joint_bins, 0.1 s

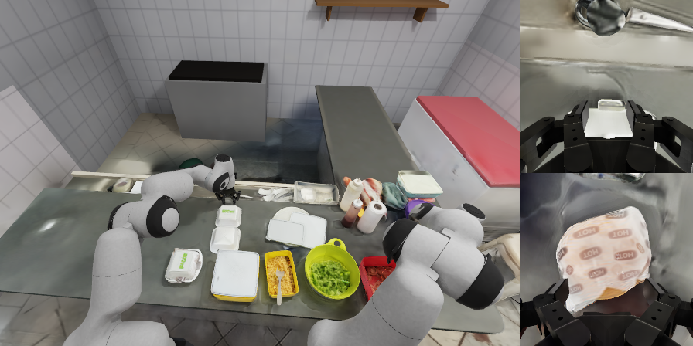R joints -33 31 -15 -107 11 135 -32, 433 -764 85, -2 2 -100, -92 -40 1, 85. L joints 7 51 -24 -83 24 128 -73, 696 154 34, -2 1 -100, 6 -100 -1, 44. Camera -60 -70 1072, 69 5 -72, 7 -100 0

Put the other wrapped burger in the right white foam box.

127 130 129 128 128 130 128 254 127 128 129 127 129 129 127 133
